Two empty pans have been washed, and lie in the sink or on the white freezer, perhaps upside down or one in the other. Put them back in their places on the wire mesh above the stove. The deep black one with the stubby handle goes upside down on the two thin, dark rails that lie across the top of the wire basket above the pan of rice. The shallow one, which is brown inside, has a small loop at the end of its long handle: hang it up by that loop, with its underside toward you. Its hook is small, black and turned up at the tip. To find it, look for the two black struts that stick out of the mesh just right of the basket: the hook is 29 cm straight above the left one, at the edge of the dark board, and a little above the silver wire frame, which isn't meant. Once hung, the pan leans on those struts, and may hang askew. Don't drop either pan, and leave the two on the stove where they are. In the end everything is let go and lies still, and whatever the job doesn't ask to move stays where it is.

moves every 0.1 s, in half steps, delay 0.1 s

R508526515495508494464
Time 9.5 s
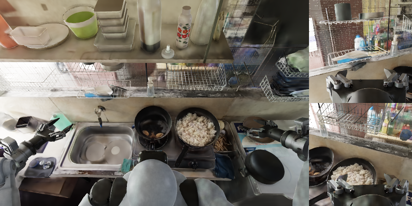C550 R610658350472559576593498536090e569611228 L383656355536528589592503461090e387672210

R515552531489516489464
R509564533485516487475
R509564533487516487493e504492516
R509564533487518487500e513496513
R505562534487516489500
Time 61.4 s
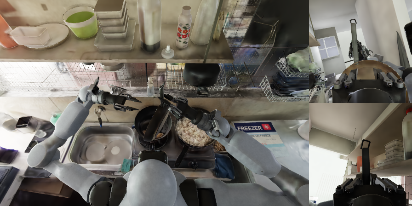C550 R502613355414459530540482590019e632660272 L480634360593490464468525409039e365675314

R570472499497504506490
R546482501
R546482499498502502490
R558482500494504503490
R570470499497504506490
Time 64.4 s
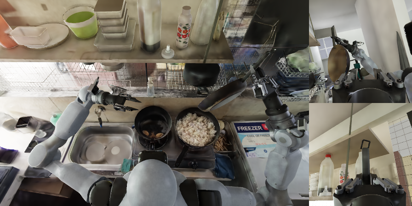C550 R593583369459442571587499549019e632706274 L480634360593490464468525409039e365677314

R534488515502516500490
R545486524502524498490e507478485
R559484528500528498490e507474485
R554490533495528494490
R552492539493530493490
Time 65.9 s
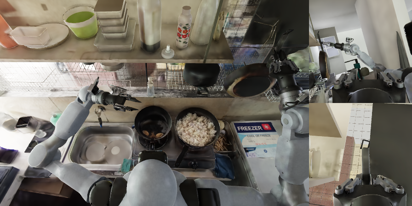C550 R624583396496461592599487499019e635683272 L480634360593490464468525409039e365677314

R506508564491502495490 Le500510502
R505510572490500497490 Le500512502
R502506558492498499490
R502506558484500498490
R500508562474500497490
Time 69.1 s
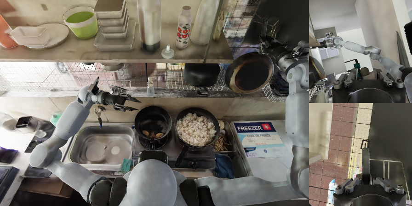C550 R627587430494500600599484506019e621636279 L480634360593490464468525409039e365678314

R505504510496500500490e482474502
R503502512e478468502
R505498512496500500490
R509498505
R509502505496502500490
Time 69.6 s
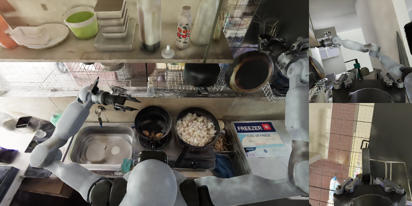C550 R627587432493503600599484507019e617630281 L480634360593490464468525409039e365678314

R505504508
R503502510496500500490e478474504
R503504510e476472502
R506500503
R508500499
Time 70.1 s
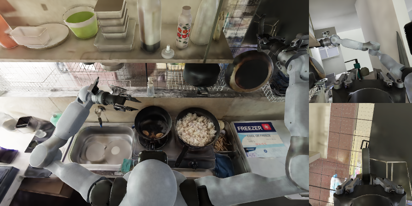C550 R627588434493506600598485508019e614626282 L480634360593490464468525409039e365678314

R506498497
R506498499
R506498499
R504500500
hold
hold
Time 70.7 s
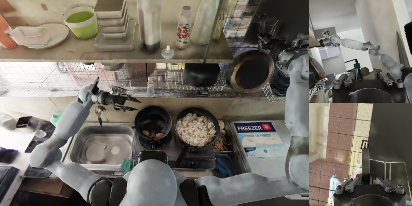C550 R628587434493505600599485508019e614626282 L480634360593490464468525409039e365678314

R502502502498500500490
R504504502
R502504504496500500490
R501506506e482480504
R501504506496500498490e480478504
R502504504
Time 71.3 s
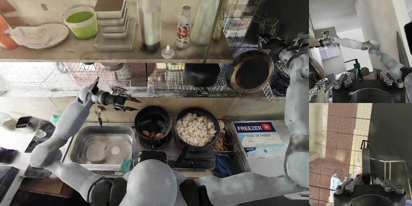C550 R628588434493507599598485508019e612624283 L480634360593490464468525409039e365678314

R503504506496502500490
R503506506
R499510506
R498510504496500500490e484484502
R498514504e480480500
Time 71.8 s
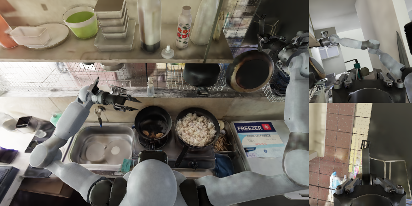C550 R628589436493510599599486508019e610622283 L480634360593490464468525409039e365678314

R500510500496500498490
R500510498
R498512500
R498510500
R502506500e490490499
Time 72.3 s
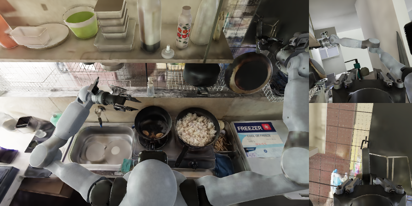C550 R627591436493511599599485508019e608620283 L480634360593490464468525409039e365678314

R502506500e490490501
R502506500
R500506500
R500506500
R500506500
R500504500
R500504500
R500504500
R500504500
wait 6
R500502502498500498515
R500502502498500498515
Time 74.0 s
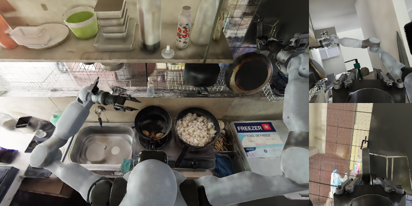C550 R628591435493512599598485509025e607619282 L480634360593490464468525409039e365678314

R500502502500500500512
hold
hold
R502496500
R502496500
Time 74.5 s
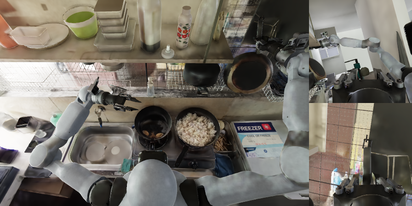C550 R628592436493512599598485508032e607619281 L480634360593490464468525409039e365678314

R503496470
R502494443
R506490443
R502496456e492492459
R502500462e486488463
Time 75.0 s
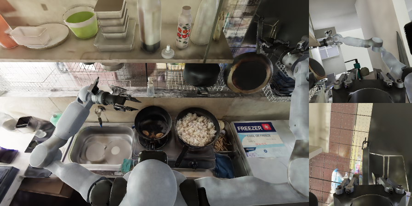C550 R629591426493511599599486509032e609620274 L480634360593490464468525409039e365678314

R502496464
R501496470
R500498476
R500500482e486488483
R501500486e480484486
